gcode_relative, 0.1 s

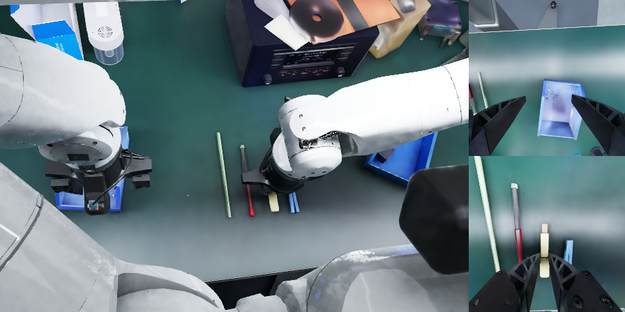R 267 -30 24, 0 0 -100, -1 -100 0, 12. L 277 273 122, 0 0 -100, 3 100 0, 89. Camera 22 194 843, 37 -18 -91, -14 -98 13

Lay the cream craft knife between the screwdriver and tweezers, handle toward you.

T1 G91 G1 X-0.6 Y0.2 Z-2.2 A0.0 B0.0 C0.0 S0.0
T2 G91 G1 X0.0 Y0.0 Z0.0 A0.0 B0.0 C0.0 S89.7
